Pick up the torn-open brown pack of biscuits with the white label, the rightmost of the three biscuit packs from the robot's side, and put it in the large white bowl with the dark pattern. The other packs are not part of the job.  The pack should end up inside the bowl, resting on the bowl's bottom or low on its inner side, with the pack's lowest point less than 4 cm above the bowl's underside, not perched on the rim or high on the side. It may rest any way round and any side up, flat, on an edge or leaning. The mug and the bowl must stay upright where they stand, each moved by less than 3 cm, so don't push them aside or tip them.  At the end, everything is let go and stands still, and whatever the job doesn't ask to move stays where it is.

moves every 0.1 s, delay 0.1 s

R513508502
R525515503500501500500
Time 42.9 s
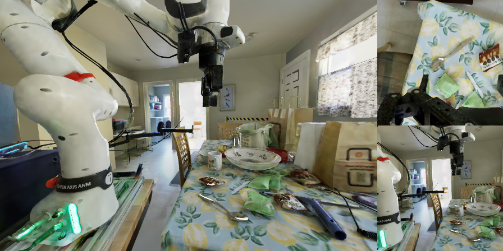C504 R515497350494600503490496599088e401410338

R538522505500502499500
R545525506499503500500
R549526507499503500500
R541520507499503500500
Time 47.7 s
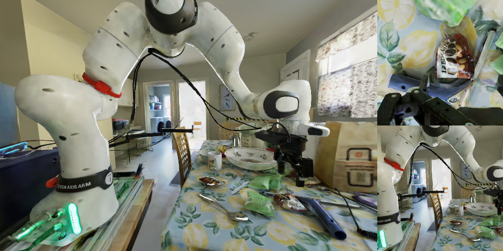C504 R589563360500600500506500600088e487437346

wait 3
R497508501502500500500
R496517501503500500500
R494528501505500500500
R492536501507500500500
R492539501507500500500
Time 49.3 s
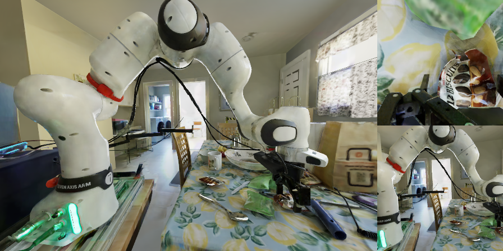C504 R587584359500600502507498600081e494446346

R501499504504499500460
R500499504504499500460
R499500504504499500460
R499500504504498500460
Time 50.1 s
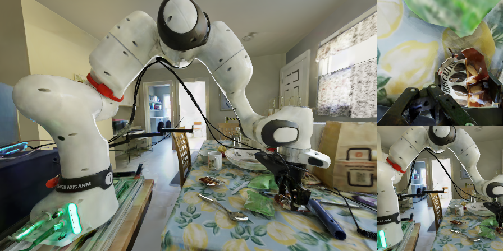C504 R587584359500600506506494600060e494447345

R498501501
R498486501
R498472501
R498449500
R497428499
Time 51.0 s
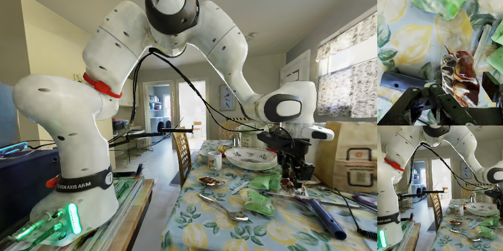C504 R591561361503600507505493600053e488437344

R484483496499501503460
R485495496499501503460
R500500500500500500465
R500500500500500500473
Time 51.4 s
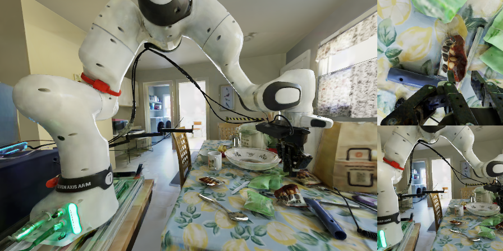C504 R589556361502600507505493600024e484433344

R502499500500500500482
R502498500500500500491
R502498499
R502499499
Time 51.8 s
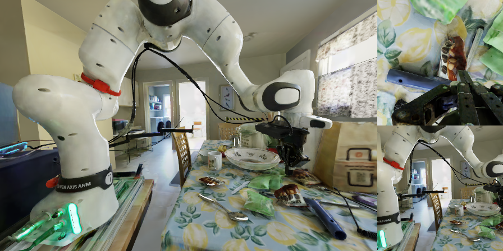C504 R589556361502600507505493600001e484433344

R502502499499503500540
R503506499497506500540
R504513499495511501540
R505520500493516502540
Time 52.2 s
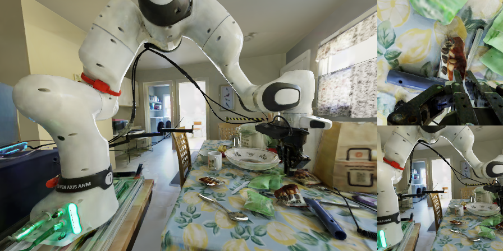C504 R589557361501600507506493600017e485433344

R507524500490519502540
R510526499488520502540
R511529498490515501540
R510531497492509500532
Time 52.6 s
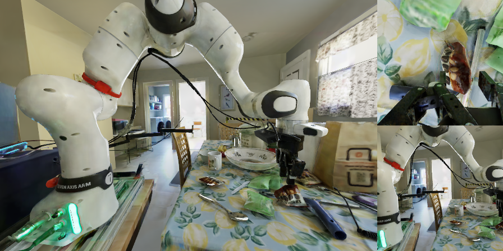C504 R588564362499600502522498597052e487437347

R510532494494505499523
R511530492495504498514
R511526493495503498505
R510521494495502498500
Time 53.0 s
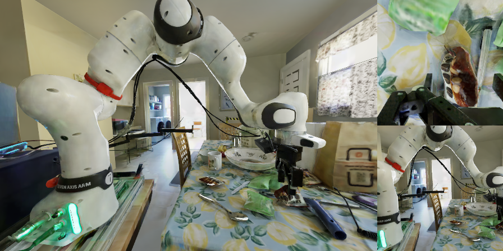C504 R588573362497600500527501596080e491442349

R510517496495502498500
R510513496495502498500
R510511496495502498500
R510508496495502498500
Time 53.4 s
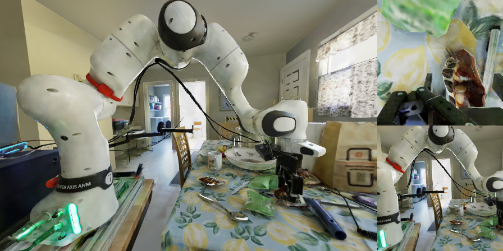C504 R588579362497600500527501596080e493445350

R509507496495502498500
R509508496496502498500
R509509496496501498500
R509507496496501498500
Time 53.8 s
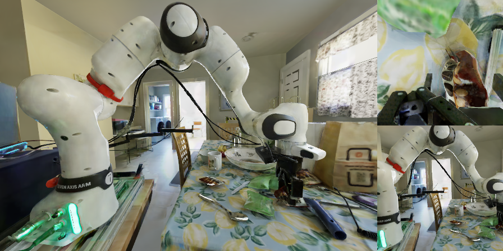C504 R588581362497600500527501596080e494447350

R508504496496501498460
R508502496496501498460
R508500496496501498460
R508500496496501498460
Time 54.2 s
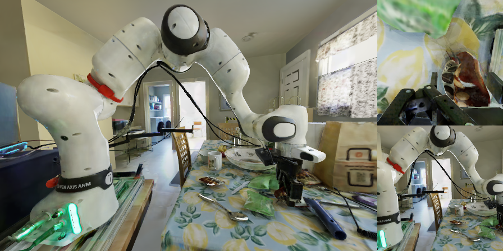C504 R589583362498600500527501596063e495448350

R507500495495501499460
R506501495496502499460
R504501497497501499460
R503500499498501500460
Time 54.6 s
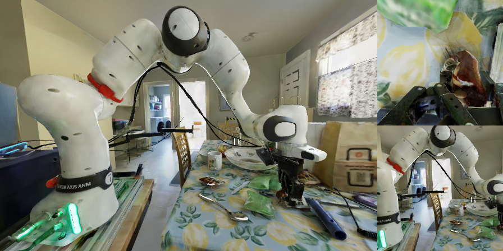C504 R590583361499600497528503596047e495448351

R501500500499500500460
hold
hold
hold
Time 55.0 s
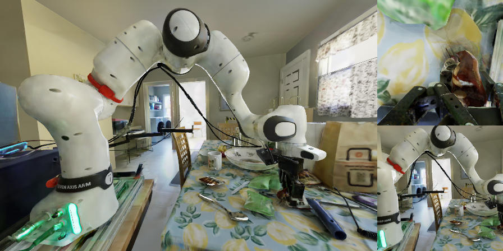C504 R591583361499600496528504596047e495448351

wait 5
R495498501
R491495502
R487487503
R483478504
R484464504
R485451503
R487441501
R487437500
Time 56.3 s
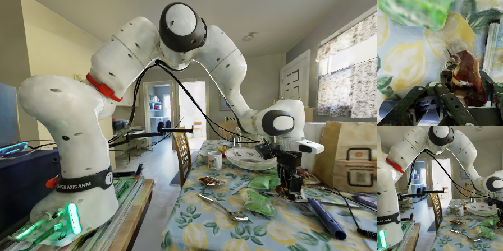C504 R590576363500600496528504596046e492444351

R486436499
R485438499
R485455499
R486473499
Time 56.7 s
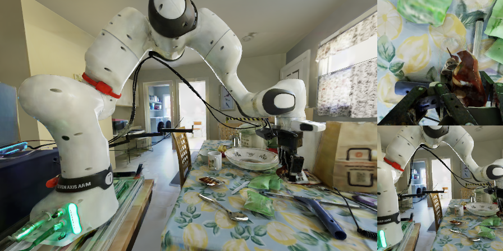C504 R590559363500600496528504596046e487437350

R486488499
R487496499
R488497499
R491495499
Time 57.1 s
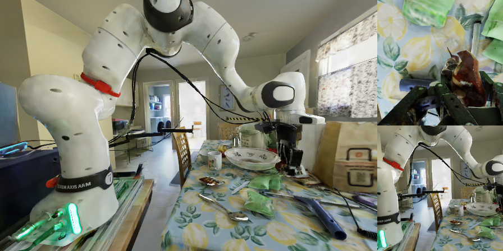C504 R589555363499600496528504596045e484434350

R493494499
R495493499
R497495499
R498498500
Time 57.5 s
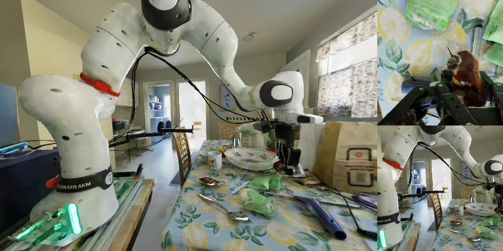C504 R587554362499600496528504596045e483433350

hold
R501502500
R502502500
R503501500
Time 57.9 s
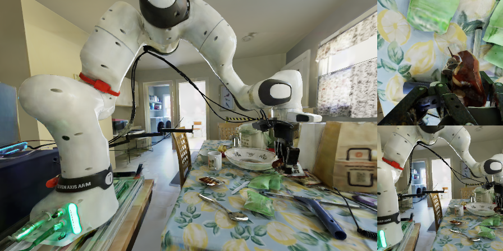C504 R586554362499600496528504596044e482432350

R503501500
R503501501
R503501501
R503501501
R503501501
R505501514501498499490
R507501528501496498490
R509502542501495497490
R510503550502494496490
R511504550502494496490
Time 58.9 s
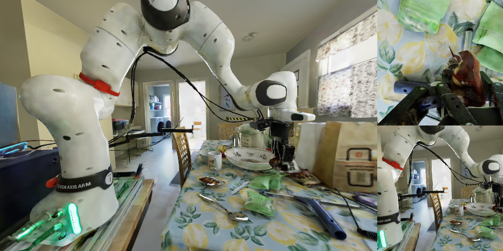C504 R587553369500600496525504597043e482432352

R511505549502493497490
R512505547502493497490
R513505548502493497490
R513505538501495497490
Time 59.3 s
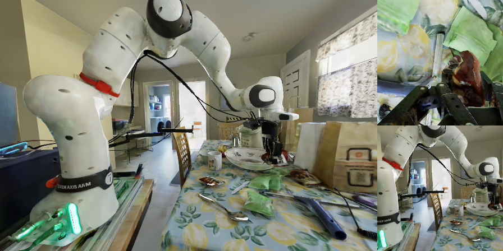C504 R588553384504600498518502598043e483434357

R513505539501495497490
R513505541502494497490
R513504546502494497490
R512504539502495498490
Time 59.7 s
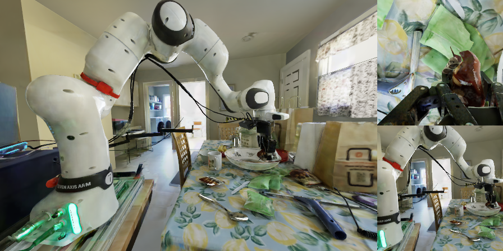C504 R590553396507600499512501599042e484436360

R512505540502495497490
R513505542502494497490
R513506546502494497490
R512505540502495498490
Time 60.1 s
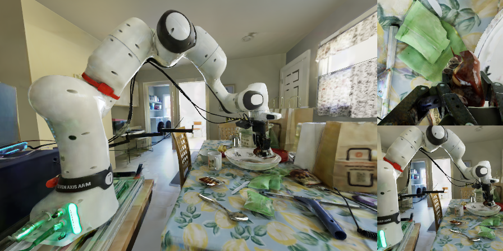C504 R591553408510600500506499600042e485439364

R512508541502495498490
R513510542502494498490
R514511546502494497490
R512511538502495498490
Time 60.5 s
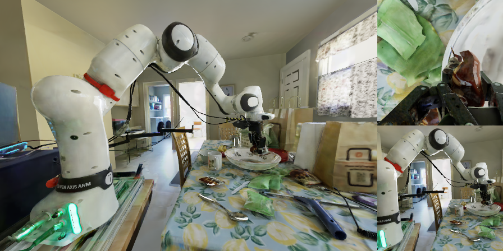C504 R593554421512599502500498600042e486444369

R512515539502495498490
R513518540502494498490
R514521543502494497490
R512520537502495498490
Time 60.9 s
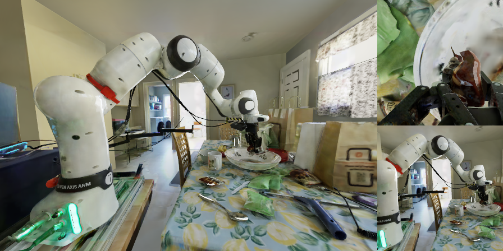C504 R594557432515599504494497600041e488450373

R512526535502495498490
R513530534502496498490
R514535535502496498490
R513541533502497499490
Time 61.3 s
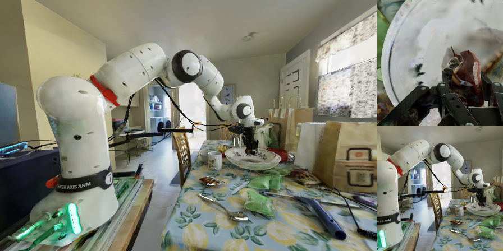C504 R595563443517599505489497599041e490459378

R513546530502498499490
R512542522
R511537516
R511524509501501500540
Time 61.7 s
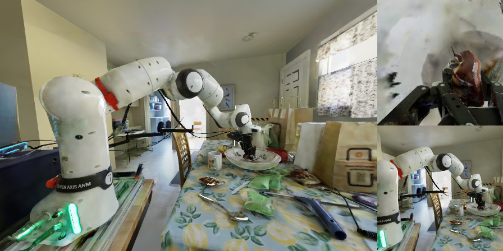C504 R596575451517598506486496599041e492471382

R510513504501501500540
R508505501501501500540
R505502499501501501539
R503501498500501501530
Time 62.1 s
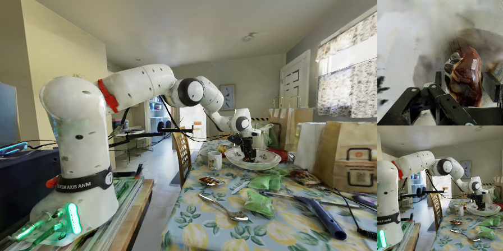C504 R598579453519598507486496599062e493477383

R502503497500501502522
R501504497500501502513
R501504498
R501503498
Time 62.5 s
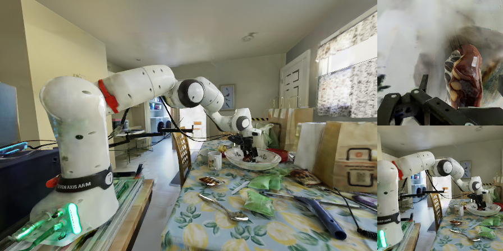C504 R598579453518598506486496599088e493479383

hold
hold
R498498501
R498498502
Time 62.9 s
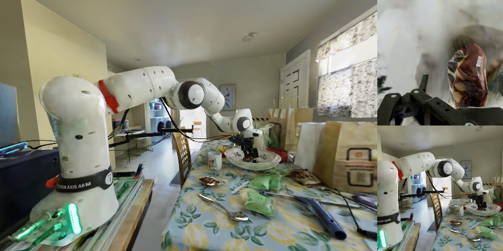C504 R599580452518598507487496599088e493480383

R498499501
hold
R498492501
R498484503
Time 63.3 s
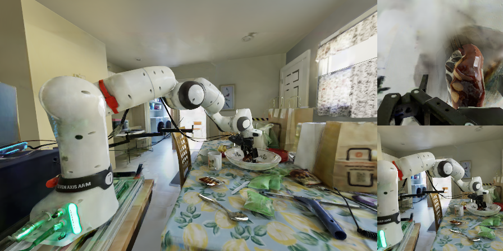C504 R599580453517598507487495599088e493480383

R495470504
R492458503
R488446500
R483440496
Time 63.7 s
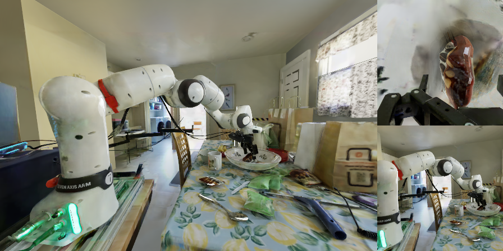C504 R599573455518598508487494599088e493476383

R479440493
R476443491
R478461491
R481479491
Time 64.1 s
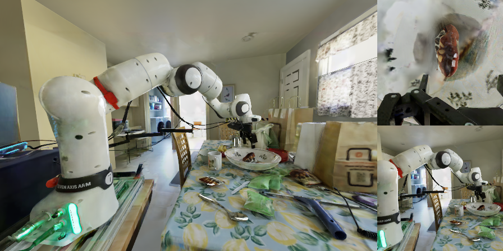C504 R598555455519598509486494599088e490465382

R484494492
R487501493
R490502494
R493501496
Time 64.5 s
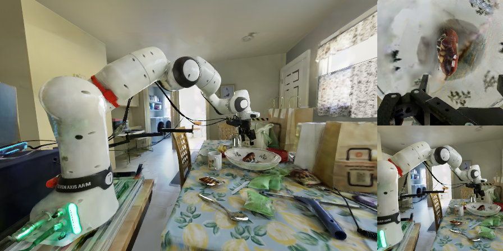C504 R595552454517598507486495599088e489459381

R495500497
R498501498
R500502499
R501502500
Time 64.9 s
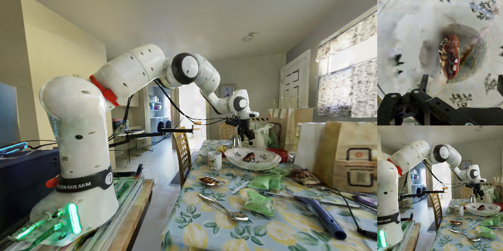C504 R593551453517598507487496599088e488457380

R501502501
R501501502
R501500502
R501500502
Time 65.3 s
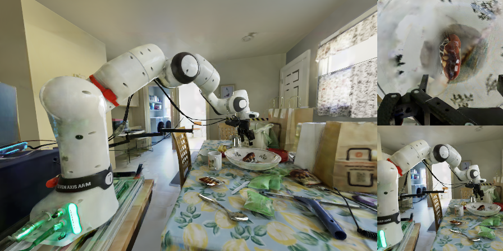C504 R593552453517598507487496599088e488457380

R502500502
R502500501
R502500501
R502500501
R502500501
R502500501
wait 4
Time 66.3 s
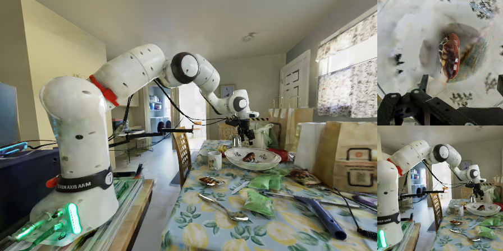C504 R593551453517598507487495599088e488457381

hold
hold
hold
